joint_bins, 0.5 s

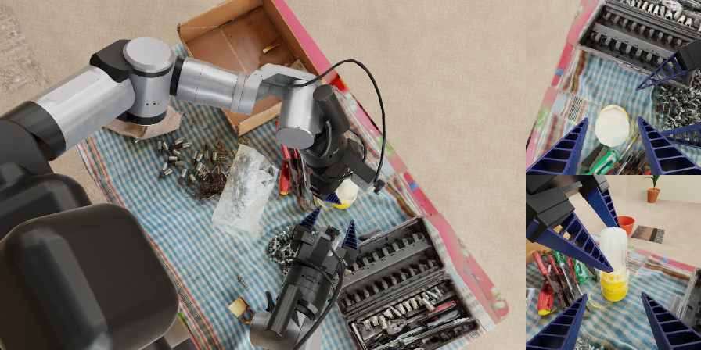R joints -11 -33 39 -97 2 13 -61, 434 -61 79, 77 52 -37, 56 -83 0, 71. L joints -64 29 -53 -64 77 54 124, 482 -32 111, 17 -55 -82, -95 -31 0, 65. Camera 221 -117 1274, 11 17 -98, 85 -53 0

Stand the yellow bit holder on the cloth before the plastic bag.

128 128 128 128 128 128 128 177 129 128 128 128 128 127 128 0
